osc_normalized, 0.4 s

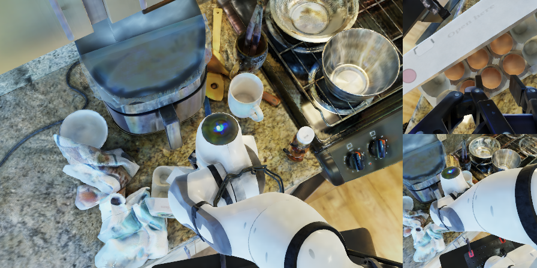R 356 92 89, -3 2 -100, 73 68 -1, 37. Camera 78 173 1284, 32 -6 -95, -18 -98 0

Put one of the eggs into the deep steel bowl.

[0.041, -0.032, -0.033, -0.012, -0.012, -0.145, -0.25]
